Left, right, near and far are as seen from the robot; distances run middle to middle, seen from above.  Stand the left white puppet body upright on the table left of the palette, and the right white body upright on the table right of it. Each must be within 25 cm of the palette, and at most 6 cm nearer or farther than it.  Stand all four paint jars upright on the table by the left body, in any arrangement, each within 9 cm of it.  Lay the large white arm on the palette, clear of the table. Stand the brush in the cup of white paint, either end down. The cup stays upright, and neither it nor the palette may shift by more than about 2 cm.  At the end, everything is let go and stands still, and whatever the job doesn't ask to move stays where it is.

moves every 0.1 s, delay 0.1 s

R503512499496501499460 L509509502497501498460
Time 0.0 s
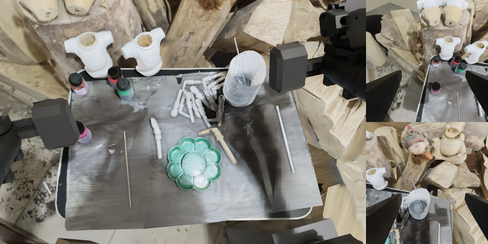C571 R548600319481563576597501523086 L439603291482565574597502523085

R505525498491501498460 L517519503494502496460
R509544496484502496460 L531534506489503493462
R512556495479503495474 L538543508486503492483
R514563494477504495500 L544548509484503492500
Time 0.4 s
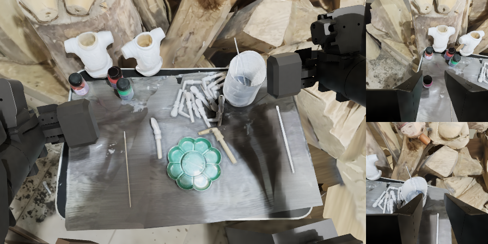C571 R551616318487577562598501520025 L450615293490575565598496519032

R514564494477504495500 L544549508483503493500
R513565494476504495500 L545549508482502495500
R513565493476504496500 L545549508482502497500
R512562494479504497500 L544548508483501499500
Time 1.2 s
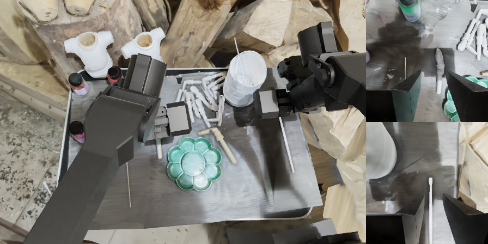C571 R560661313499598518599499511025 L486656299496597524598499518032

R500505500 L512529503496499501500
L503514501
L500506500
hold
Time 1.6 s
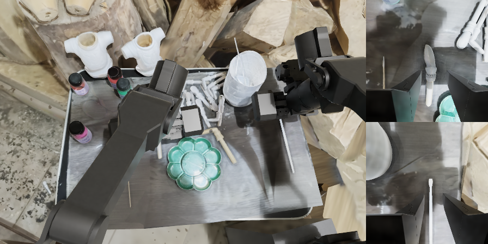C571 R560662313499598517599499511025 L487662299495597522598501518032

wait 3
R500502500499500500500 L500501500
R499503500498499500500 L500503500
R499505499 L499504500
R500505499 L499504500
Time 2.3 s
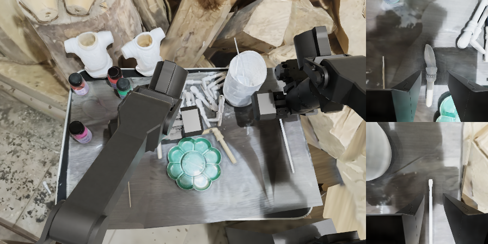C571 R560663313499599516599499512025 L487663299495597522598500519032

R500504499499500500500 L500503500
R499504499 L500503500
R499504500498500500500 L500504500
R499505499 L500504499
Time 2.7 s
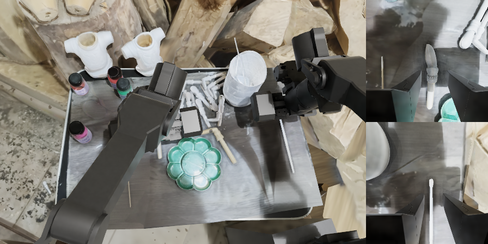C571 R560664313499599515599499512025 L487664299495597522598500519032

R500505499 L500504499
R500504499 L499503500
R500504499499499500500 L500503500
R500504499 L500504500
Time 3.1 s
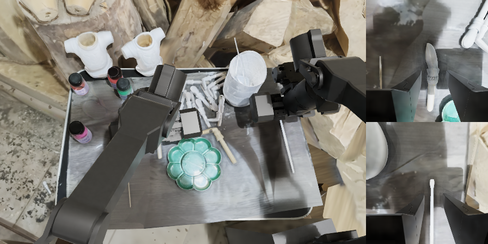C571 R560666313499599513599499512025 L487665299495597522598500519032

R499505500499500500500 L500505500
R500505500 L500504500
R500504499 L500503500
R500503499 L500503500
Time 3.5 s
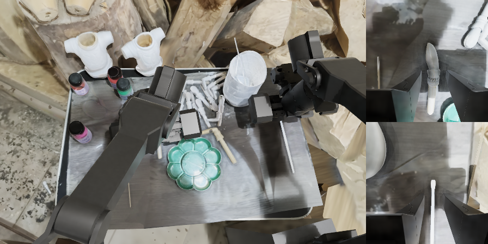C571 R560667313499599513599499513025 L487666299495597522598500519032

R500504499 L500504500
R500504500 L500505500
R500504500 L500505500
R500500500 L500500500
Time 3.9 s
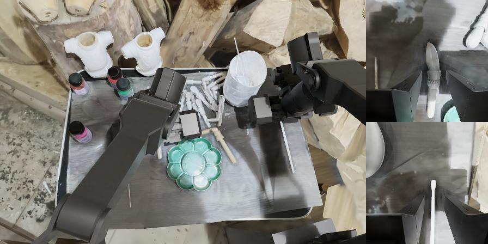C571 R560668313499599513599499513025 L487668299495597522598500519032

L500500500
hold
hold
hold
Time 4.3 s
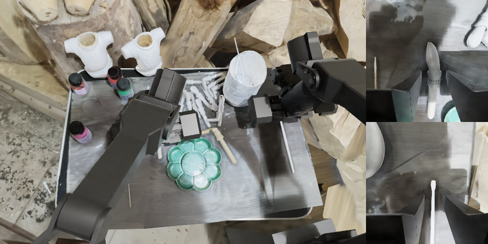C571 R560668313499599513599499513025 L487668299495597522598501519032

hold
R499500500501500500475 L500501500500500500467
R500499500501500500475 L500500500500500500467
R500500499500500500490 L500500500500500500482
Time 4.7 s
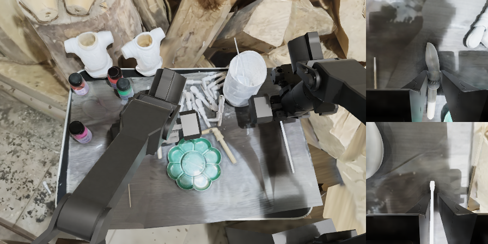C571 R560668313500599514599499512002 L487668299495597522598500519013

L501500500500500500487
L500500500500500500487
L500500500500500500487
L501489498
L503476497
R500488500 L515473490
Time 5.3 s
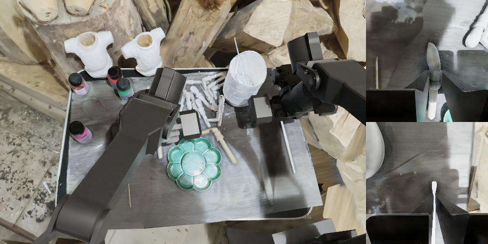C571 R560668313499599514599499513002 L487664299495598522598501518013

R499476499501500500499 L526477481
R494456501510498501499 L539489472
R489444502518496502499 L546497467
R483437502526495504499 L538507472
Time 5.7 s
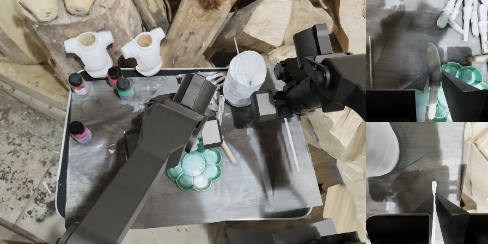C571 R556650313496596529599499516002 L503659287495597522598501518013

R480436502531494505499 L526513481
R478436502534494507499 L511516491
R478435501535494508499 L505516497500500499490
R477436501534494509499 L501510500
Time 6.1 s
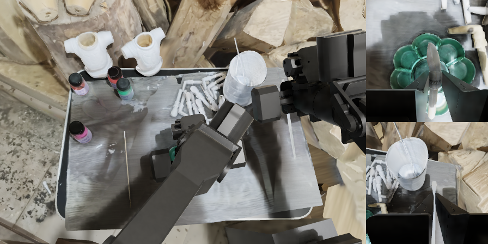C571 R548624314484572568597499524002 L508665284496597522598500519013

R477435502534494509499 L500504500
R474440512533495510499
R474446522531496511499
R477463537525497509499
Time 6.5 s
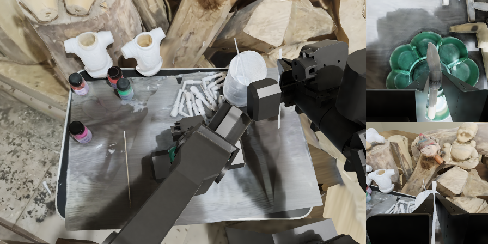C571 R538604318472538588595500530002 L508665283496597522598500518013

R478475546520498507499
R484489540512499504499
R489494529507500502499
R495497514503500501499
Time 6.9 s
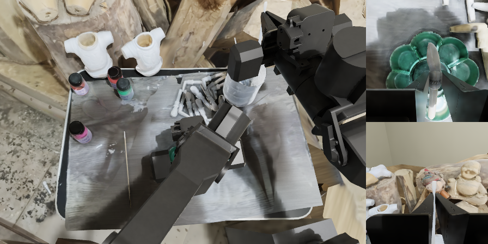C571 R531598334468518593595501532002 L508665283496597522598500518013

R499498505
R500497500
hold
hold
R500498500
hold
R501498500
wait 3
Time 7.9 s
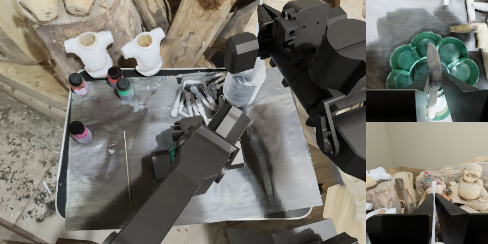C571 R531598335468518593595501532002 L508665283496597522598500518013

hold
L500500500500500500518
L500500500500500500518
L500500500500500500517
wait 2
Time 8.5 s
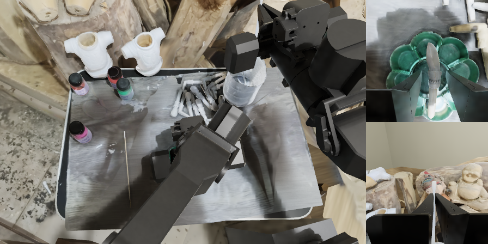C571 R531598335468518593595501532002 L508665283496597522598500518031

hold
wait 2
R500513501 L499491500
R500526501 L499482501
R499538501 L490473508503499500500
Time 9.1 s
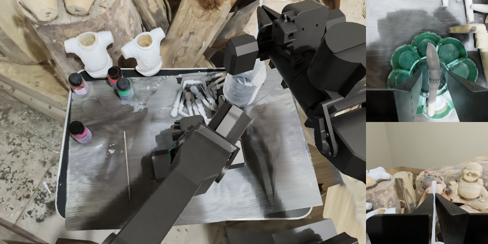C571 R531605335468517593595501532002 L508661284496597523598500519031

R499542501 L480471515505497499500
R500543501 L466476526509496500500
R500544501 L457483533512496501500
R500535501 L452489537513496503500
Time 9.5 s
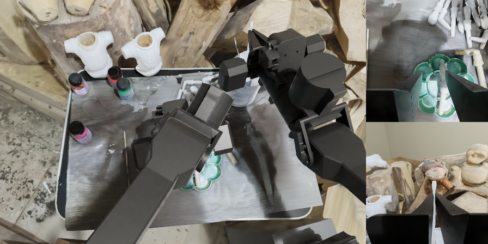C571 R531620335468517593595501532002 L496653293495594533597498523031

R500528500 L451491538513496503500
R500521500 L452492537512496504500
R500520500 L455492535512497505500
R500511500 L466494526509498505500
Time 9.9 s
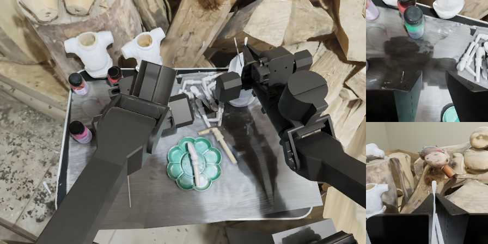C571 R531629335468517593595501532002 L477649308488587548596498528031

R500504500 L476497518506499504500
L490498509503499502500
L498499503
hold
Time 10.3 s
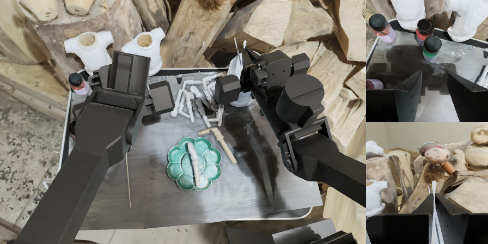C571 R531630335468517593595501532002 L471649313484584552596500529031

hold
hold
hold
R500499500500500500535 L500500500500500500525
R500500500500500500535 L500500500500500500525
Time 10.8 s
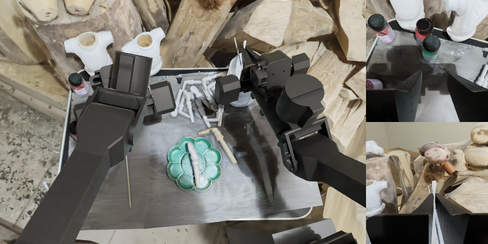C571 R531630335468518593595501532009 L471648313484584552596500529042

R500500500500500500527 L500501500499500500513
R500499500500500500505
hold
hold
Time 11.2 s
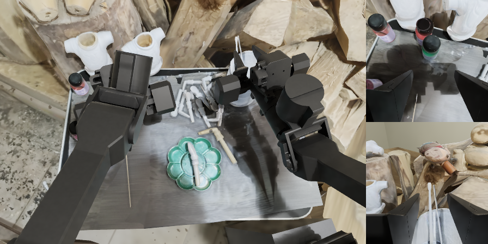C571 R531630335468518593595501532035 L471649313484584552596500529055

hold
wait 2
R503497491 L498504508499498500500
R506493481 L496510515497496499500
R511488467 L493518524495493498500
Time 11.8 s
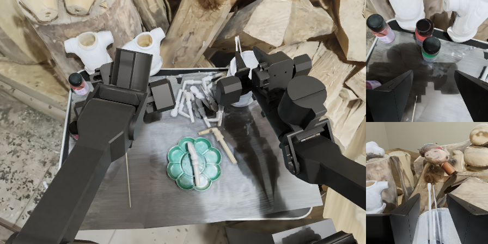C571 R532628332468517593595501532035 L470650316483585550595500532055

R514483458 L491522530494491497500
R513484464 L491521526495493498500
R510487472 L493516520497495498500
R505493485 L496513513498497499500
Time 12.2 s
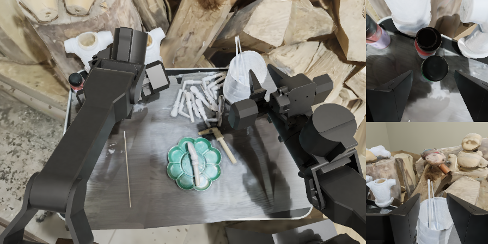C571 R537622318468517593595501532035 L467659326481589542591500541055

R502499495 L496512510
R500500500 L497507505
L499503502
hold
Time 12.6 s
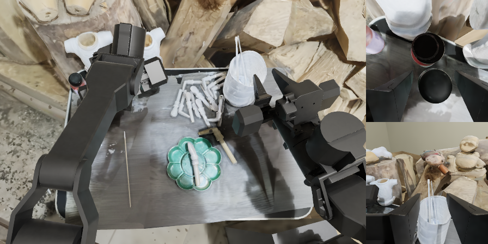C571 R537621316468517593595501532035 L466662328481589541590500543055

hold
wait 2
R500500500500500500540 L500500500500500500460
R500500500500500500540 L500500500500500500460
R500500500500500500536 L500500500500500500460
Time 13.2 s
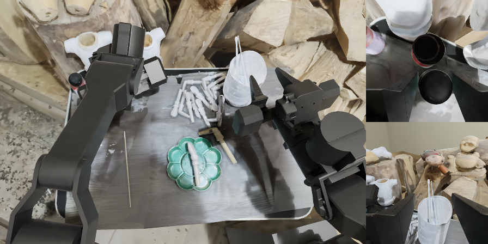C571 R537621316468517593595501532071 L466662328481589541590500543031

R500501500500500500515 L500500500500500500469
L500500500500500500469
L500500500500500500469
hold
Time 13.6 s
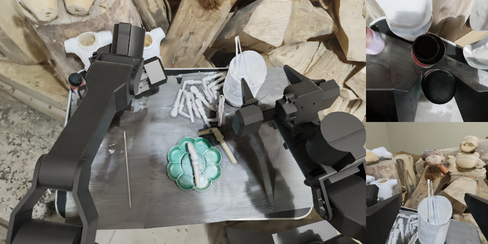C571 R537621316468517593595501532085 L466662328481589541590500543031

hold
L500489499
L500478499
L499467494500502500490
L498464489500505500490
R490504504496498498500 L496474478500509500490
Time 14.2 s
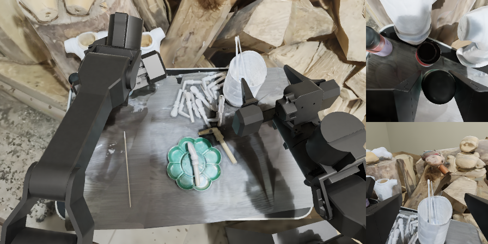C571 R537621316468517593595501532085 L466651326482589542592500540031

R480508507493496497500 L494484470500513500490
R464513512489493496500 L492501459499517501490
R455518515486491495500 L490510453500520501490
R447520517484491494500 L490521453500520501490
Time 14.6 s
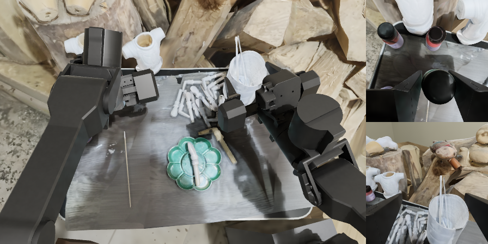C571 R522627322461535585591501542085 L462649309492589545599501515031

R446521518484491493500 L492526457500518501490
R445521518484492492500 L495526472500512500490
R447521518484493491500 L497523485500506500490
R449520516485494491500 L499517496
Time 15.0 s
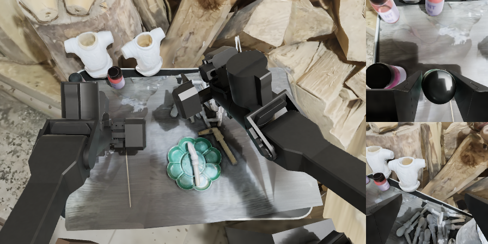C571 R503635328457555572586501550085 L460658299499589545600501500031

R452519516486494491500 L500515498
R464514511490496493500 L500508500
R475510508493498495500 L500503500
R488505504497499497500
